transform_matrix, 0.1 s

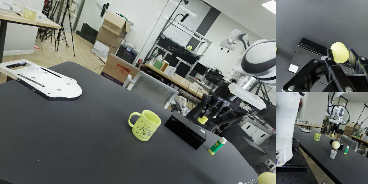R 599 185 183, -1 -1 -100, -20 98 -1, 30. Camera 12 474 343, 93 3 -36, 21 -85 48
matrix: -0.981 -0.196 -0.007 0.599 -0.196 0.981 -0.008 0.185 0.008 -0.007 -1.000 0.183; gripper: 0.030

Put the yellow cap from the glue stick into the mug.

matrix: -0.962 -0.273 -0.008 0.586 -0.273 0.962 0.000 0.219 0.007 0.002 -1.000 0.184; gripper: 0.000
